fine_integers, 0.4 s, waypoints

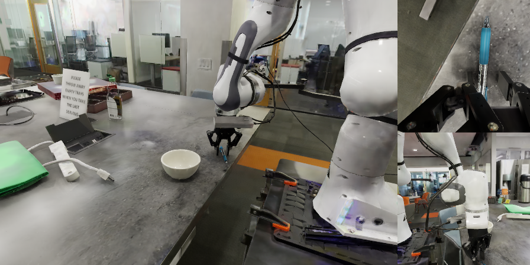R 402 -202 12, 1 0 -100, 87 49 1, 38. Camera 145 624 461, 37 -84 -39, -91 -42 3
40229,-20233,1206,15754,27021,96,3759

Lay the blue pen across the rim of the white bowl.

40263,-20353,1314,15764,26991,98,2786
